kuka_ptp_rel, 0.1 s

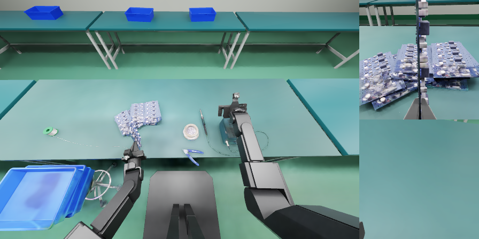R joints -6 9 0 -86 0 0 34, 608 -276 189, 84 -10 -53, -2 -99 16, 99. L joints -23 -18 -23 91 24 33 26, 396 261 141, 97 21 -11, 20 -98 -4, 2. Torso joints 0. Base. Camera 220 26 702, 50 -1 -87, 0 -100 1

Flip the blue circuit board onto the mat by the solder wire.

R: GRIP(98.9)
L: PTP_REL {A1 -0.49, A2 -0.29, A3 1.70, A4 0.19, A5 4.28, A6 -3.73, A7 1.51}
L: GRIP(0.0)
